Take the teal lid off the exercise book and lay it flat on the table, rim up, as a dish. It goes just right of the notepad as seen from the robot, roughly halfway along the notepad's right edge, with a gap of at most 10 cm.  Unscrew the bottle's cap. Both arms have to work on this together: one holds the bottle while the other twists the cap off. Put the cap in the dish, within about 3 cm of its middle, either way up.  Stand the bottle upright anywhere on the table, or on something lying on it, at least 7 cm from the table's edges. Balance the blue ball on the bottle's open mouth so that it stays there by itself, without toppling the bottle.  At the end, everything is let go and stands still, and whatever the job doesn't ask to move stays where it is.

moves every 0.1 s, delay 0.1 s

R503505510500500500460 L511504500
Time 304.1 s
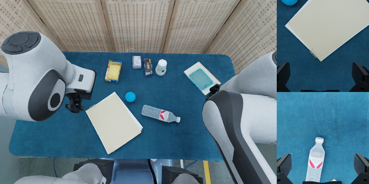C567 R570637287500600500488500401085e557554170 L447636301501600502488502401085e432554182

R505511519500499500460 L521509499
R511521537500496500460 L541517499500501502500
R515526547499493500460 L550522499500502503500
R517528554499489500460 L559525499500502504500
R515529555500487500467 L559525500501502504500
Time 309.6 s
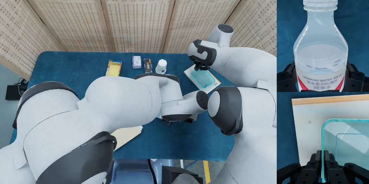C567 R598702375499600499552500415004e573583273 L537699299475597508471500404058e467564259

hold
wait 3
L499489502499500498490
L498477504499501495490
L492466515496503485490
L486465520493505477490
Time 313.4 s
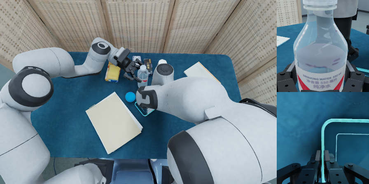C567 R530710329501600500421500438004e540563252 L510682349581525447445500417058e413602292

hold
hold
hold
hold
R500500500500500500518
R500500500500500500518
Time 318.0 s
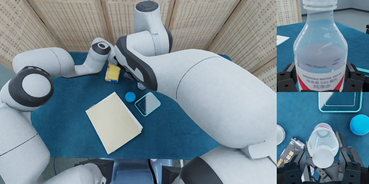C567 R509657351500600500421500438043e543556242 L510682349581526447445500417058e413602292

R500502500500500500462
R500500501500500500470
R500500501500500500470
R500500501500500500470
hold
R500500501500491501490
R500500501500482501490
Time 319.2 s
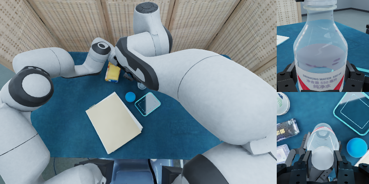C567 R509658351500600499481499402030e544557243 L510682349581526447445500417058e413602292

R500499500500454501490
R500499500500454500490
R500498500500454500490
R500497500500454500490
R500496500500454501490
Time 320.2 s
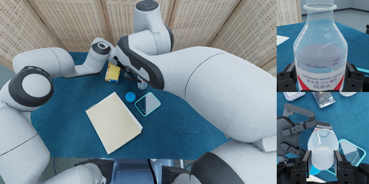C567 R508656352500600500593500463030e547557244 L510682349581526447445500417058e413602292

R500497498
R500502499
hold
hold
hold
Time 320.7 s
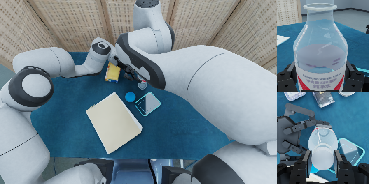C567 R508654351500600500593500462030e547556243 L510682349581526447445500417058e413602292

hold
R501494494 L500500500500500500527
R503487490 L500500500500500500527
R508494470500506500490 L500500500500500500527
R513507454500512500490 L500500500500500500521
R515529444500518500490 L496499503500500500512
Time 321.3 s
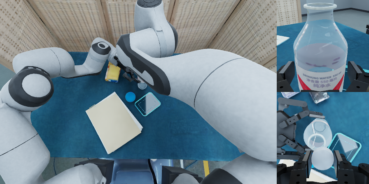C567 R510650347501600500591499459030e549554239 L510682349581526447445500417073e413602292

R514537447501522501490 L493497505
R510550460501523501490 L486493509
R507558470501523501490 L482490511
R503565482500523500490 L472485518
R502565489500523500490 L465482522
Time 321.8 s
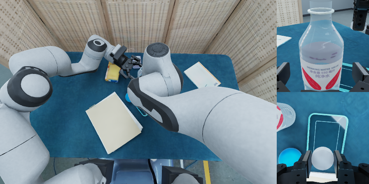C567 R517675322500600499565499424030e552550229 L504679353581525447445500416085e412602292

R500557496501520500490 L466479522
R500551497501517500490 L473480517
R500538499501511500490 L485484511
R500530501500505500490 L491486507
R500520502 L496493503
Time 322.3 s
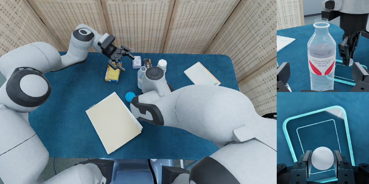C567 R517702319500600499540499408030e546556243 L490669362581525447445500416085e410603292

R500515501
R500511501
R500509501
R500507501
R500506501
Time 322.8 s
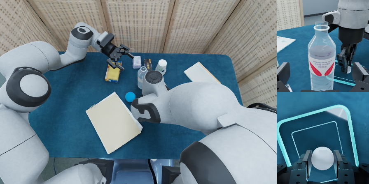C567 R517708319500600499540499408030e544560248 L490668363581525447445500417085e410603292

R500503501
hold
hold
hold
hold
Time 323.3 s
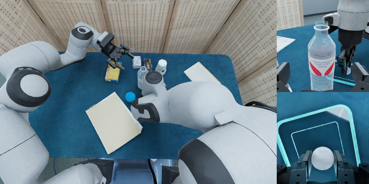C567 R517710319500600499539499408030e544560249 L490668363581526447445500417085e410603292

hold
R500500500500500500517
R500500500500500500517
R500500500500500500517
R500500500500500500510
hold
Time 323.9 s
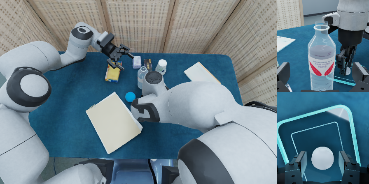C567 R517710319500600499539499408046e544560249 L490668363581526447445500417085e410603292

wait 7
R500495500
R500490500
R500478500500504500539
R500470499500507500539
R498467499500516500535
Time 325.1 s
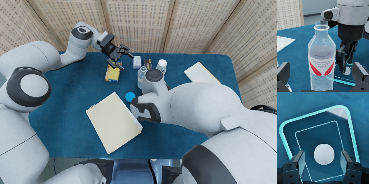C567 R517704320500600499536500407054e545558246 L490668363581526447445500417085e410603292

R496469499500525500527
R493472500500529499518
R490473501500530499510
R487474503500529499500
R485476504500529499500
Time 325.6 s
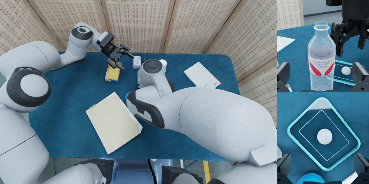C567 R513689320499600500488500401085e547553236 L490668363581526447445500417085e410603292

R482480506500530499500
R479483506500530499500
R476488507500529499500
R475492508500530499500
R474497509500530499500
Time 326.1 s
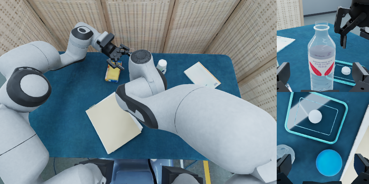C567 R503680323499600500442499418085e546552234 L490668363581526447445500417085e410603292

R474499509500529499500
R478505508500525500500
R481511507500521500500
R490517504500513500500
R494519503501506499500
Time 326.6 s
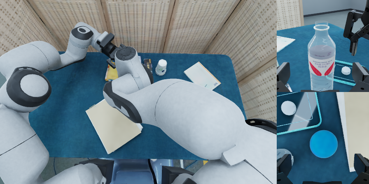C567 R490682327500600499410499457085e539556239 L490668363581526447445500417085e410603292

R499511501
R500503501
R501497501
R501498500
hold
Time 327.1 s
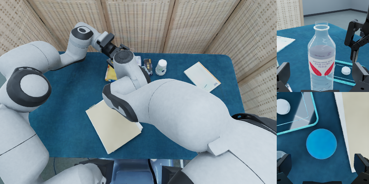C567 R489686327500600500408500460085e537558241 L490668363581526447445500417085e410603292

hold
hold
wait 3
R501512502
R501524503
R501538503
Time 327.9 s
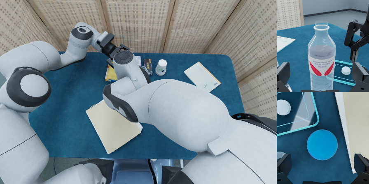C567 R490688327501600500408501461085e536559242 L490668363581526447445500417085e410603292

R500541502
R498532502
R498524502
R498516502499500501460
R499514501499500501460
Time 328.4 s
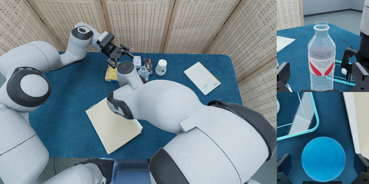C567 R490704328501600500408501461083e531565250 L490668363581526447445500417085e410603292

R499508501500500501460
R499503501500500501460
R499500500500500501460
R500500500500500500460
R500500500500500500460
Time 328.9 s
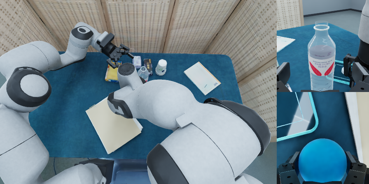C567 R490707328500600500408500461057e531567252 L490668363581526447445500417085e410603292

R500500500500500500460
R500496500500500500460
R500491500
R500481500
R500474500
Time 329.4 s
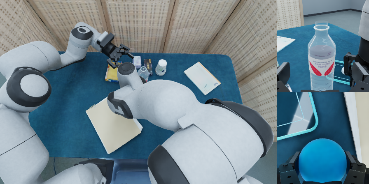C567 R490705328500600500408500461056e532565250 L490668363581526447445500417085e410603292

R501460500
R502450500
R504440502
R505439503
R507440507
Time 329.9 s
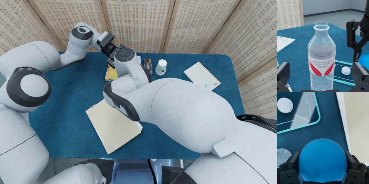C567 R490681329499600501408500461056e539557240 L490668363581526447445500417085e410603292

R508441509
R514443515
R517446520
R524458529
R528469535
